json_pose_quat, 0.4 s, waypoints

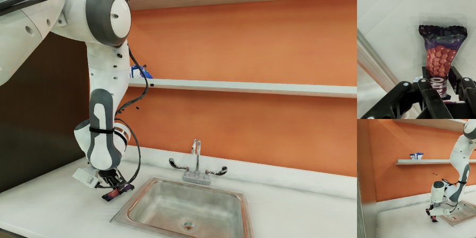R 541 85 19, 40 -12 -91, 28 96 0, 33. Camera -76 -352 454, 95 28 -15, 29 -96 5
{"arm": {"position": [0.541, 0.085, 0.019], "rotation": [0.214, 0.140, 0.966, -0.030], "gripper": 0.033}}

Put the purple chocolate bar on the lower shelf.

{"arm": {"position": [0.540, 0.085, 0.058], "gripper": 0.000}}
